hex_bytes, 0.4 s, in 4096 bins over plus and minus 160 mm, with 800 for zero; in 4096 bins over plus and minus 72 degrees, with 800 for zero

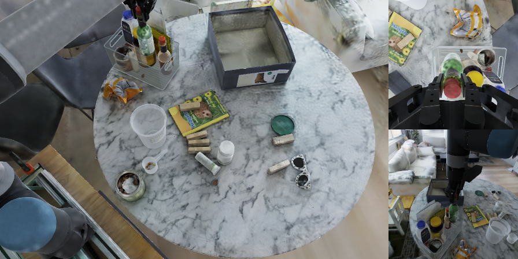R -164 570 681, -1 100 0, -88 -1 47, 26. Camera 885, 0 89 45, 100 0 0

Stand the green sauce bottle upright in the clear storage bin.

7F3812801800800800FFF
